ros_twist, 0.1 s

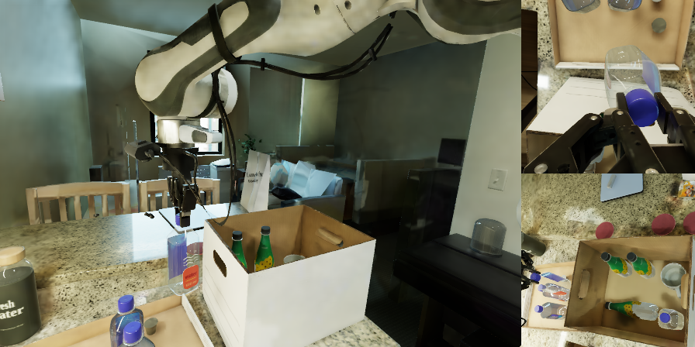R 543 365 333, -3 0 -100, 99 11 -3, 30. Camera -7 479 549, 86 -48 -19, -48 -87 4

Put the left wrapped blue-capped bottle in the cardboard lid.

twist: {linear: {x: -0.018, y: 0.047, z: -0.219}, angular: {x: -0.01, y: -0.02, z: -0.01}}
gripper: {position: 0.000}
